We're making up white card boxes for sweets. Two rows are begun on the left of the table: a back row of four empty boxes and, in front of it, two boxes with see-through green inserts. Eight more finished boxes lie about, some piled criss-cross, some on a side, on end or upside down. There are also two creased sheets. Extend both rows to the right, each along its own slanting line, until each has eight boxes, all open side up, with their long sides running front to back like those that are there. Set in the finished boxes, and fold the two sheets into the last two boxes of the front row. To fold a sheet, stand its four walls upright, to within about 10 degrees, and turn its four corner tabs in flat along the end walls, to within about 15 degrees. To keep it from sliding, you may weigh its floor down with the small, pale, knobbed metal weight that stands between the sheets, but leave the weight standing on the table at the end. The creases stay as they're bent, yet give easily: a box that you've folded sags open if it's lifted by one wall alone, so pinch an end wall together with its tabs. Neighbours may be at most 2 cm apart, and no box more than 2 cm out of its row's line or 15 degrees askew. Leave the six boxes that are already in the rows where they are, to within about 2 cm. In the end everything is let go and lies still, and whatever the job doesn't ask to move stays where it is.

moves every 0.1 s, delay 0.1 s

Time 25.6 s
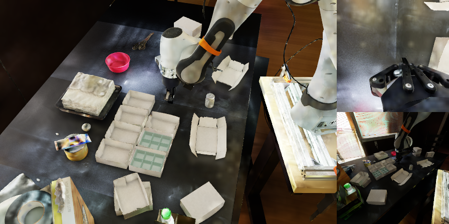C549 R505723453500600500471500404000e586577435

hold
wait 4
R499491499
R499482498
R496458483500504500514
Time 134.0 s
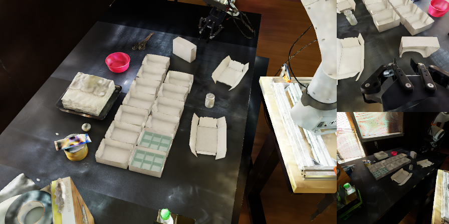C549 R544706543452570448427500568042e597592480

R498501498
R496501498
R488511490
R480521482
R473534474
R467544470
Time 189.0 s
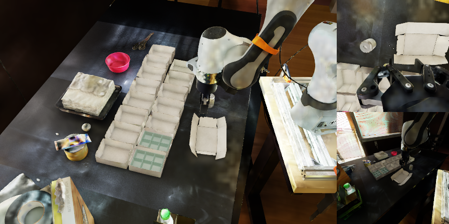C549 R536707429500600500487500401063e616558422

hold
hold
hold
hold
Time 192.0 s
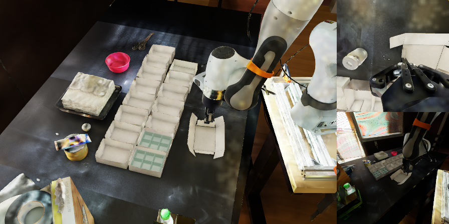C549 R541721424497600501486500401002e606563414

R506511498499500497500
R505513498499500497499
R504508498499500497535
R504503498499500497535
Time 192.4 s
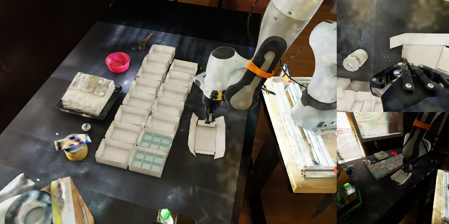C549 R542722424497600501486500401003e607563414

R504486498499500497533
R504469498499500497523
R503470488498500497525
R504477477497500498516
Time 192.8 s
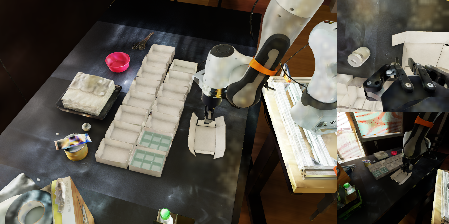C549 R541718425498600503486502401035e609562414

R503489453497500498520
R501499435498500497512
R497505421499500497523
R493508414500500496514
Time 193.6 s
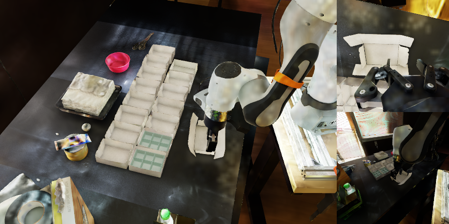C549 R539713391497600499487499401073e614561407

R496546497501501496500
R495553500
R494543501
R494532500
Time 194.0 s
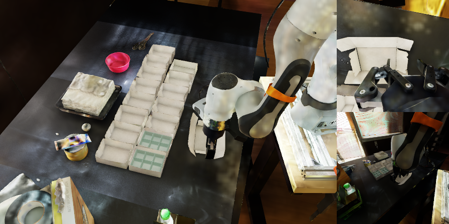C549 R539722390499600500485500401073e609566401

R494518498500499499483
R494508496499499499483
R495503495498499499468
R497502496498499499478
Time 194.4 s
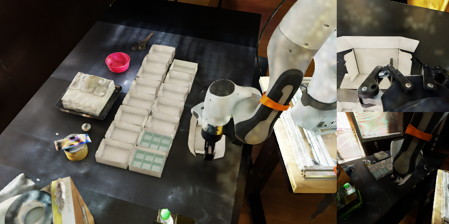C549 R538726391499600501485501401056e605569398

R499500500498499499469
R500498503499499499478
R500495507499499499471
R502493510499499498481
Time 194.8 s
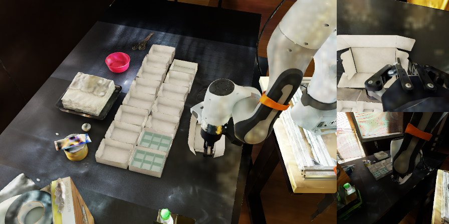C549 R537726391498600501485501401022e605568399

R505493510499498498480
R507493508499498497485
R509497504500497497491
R510500500500497496500
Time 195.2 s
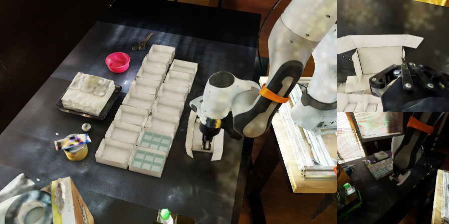C549 R536722394497600500484500401002e607566401

R509504499500498496500
R508508499499498496500
R508510500499499496499
R507512499499499496499
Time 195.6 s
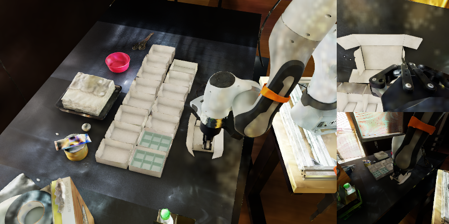C549 R537722394497600501485500401002e607566401

R507505499499499496535
R506499499499499497535
R505482499499499497531
R505466499499499497522
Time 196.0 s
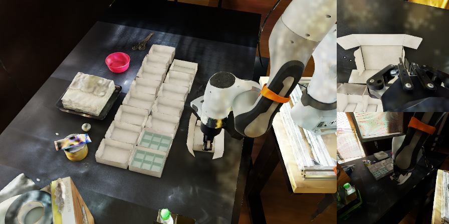C549 R537722394497600501485500401019e608566402

R506468500499505496517
R507476500498511496508
R504488508498528496507
R500497515498542497500
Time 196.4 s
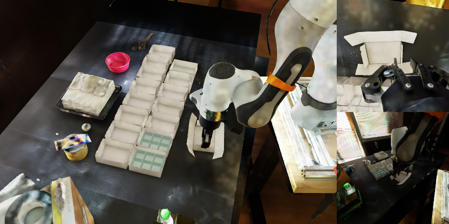C549 R535713395497600500478500402041e613562405

R495501520499555497507
R492503521499562497500
R489504521499566496507e490507491
R485505521499567496500e488510487
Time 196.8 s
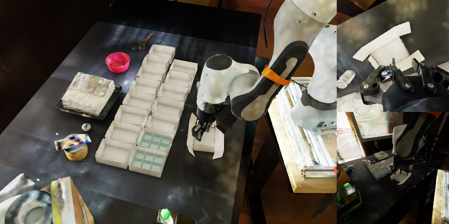C549 R533712401497600500431498428050e613562406

R482505520499566497506
R480505521499565497500
R483506515500552497500
R487506509500539497500
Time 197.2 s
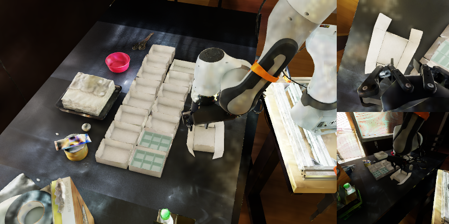C549 R529711409497600500401497487056e612563405

R491506502500523497500
R494506498500512497500
R496505496500506497500
R497505495499503497500
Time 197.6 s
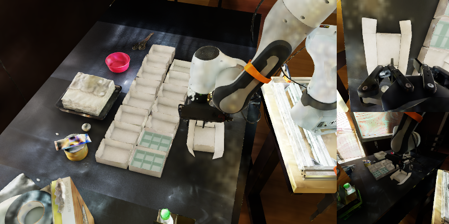C549 R527712412497600501401497512056e610564402

R498505495499502497500
R498504495499501497500
R497504496
R498503498
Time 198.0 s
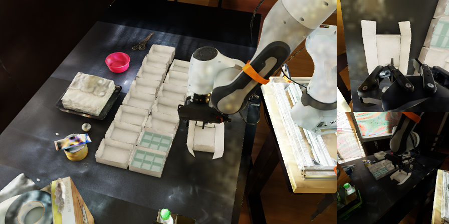C549 R527712411499600500401499515056e610565401

R499502499
hold
hold
hold
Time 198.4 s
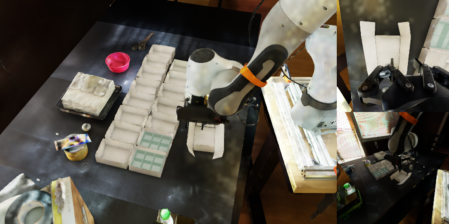C549 R526713410500600501401500515056e609566400

hold
hold
R497501500
R494502499
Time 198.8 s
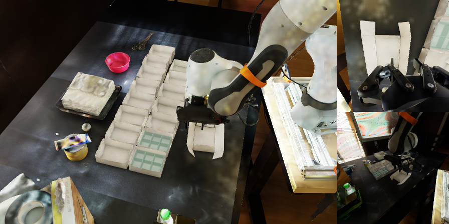C549 R526713410500600501401500514056e609566400

R492508499
R491515500
R493532501
R495547503
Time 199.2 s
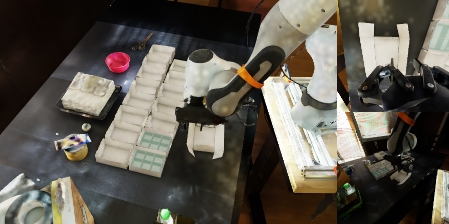C549 R525715409500600499401500514056e607568399

R495544504
R494536506503500501500
R493521505503500502490
R492510503502500503490
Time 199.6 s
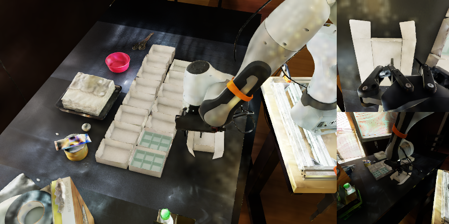C549 R525725409502600499401502514055e600574395

R492502502501501503475
R493498502500501503482
R498496502500501503469
R503495502501501502479
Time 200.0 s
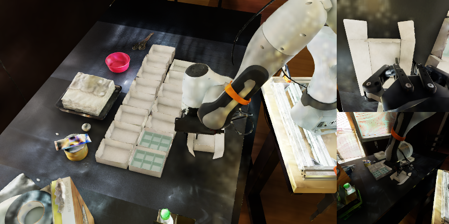C549 R524727409502600500401502514029e599575394

R507493502501500502476
R500500500500500500485
R500500500500500500488
R500500500500500500495
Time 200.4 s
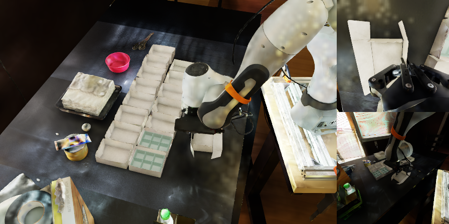C549 R524726409502600499401502514003e600575394

hold
hold
hold
R500500501500500500535
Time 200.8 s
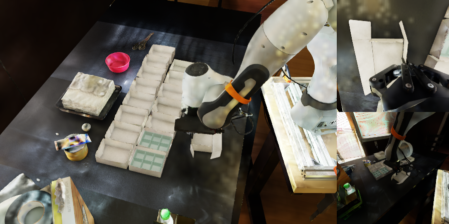C549 R524726409501600499401502514002e600575394

R500499501500500500535
R500482501500500500531
R500465501500500500522
R502459500500500500517
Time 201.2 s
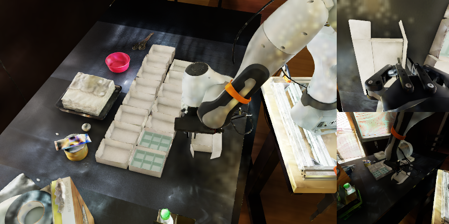C549 R524725410501600500401501513028e600574395

R506459497499501500508
R526472495499502500513
R545484495500502500510
R568493493500502500517
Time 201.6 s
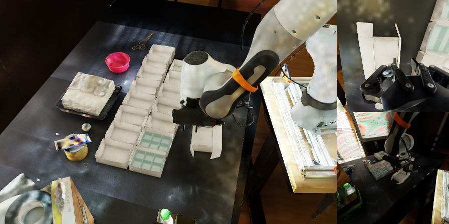C549 R523715409501600500401501513047e607569397

R580496492501501501510
R572496492500501502511
R560495492499501503500
R538494493497501503500
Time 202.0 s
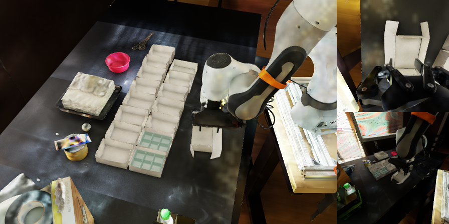C549 R542715408503600503401502513063e616562401

R521494496497501503500
R509494497497501503500
R503495499499502503500
R501496499499501503500
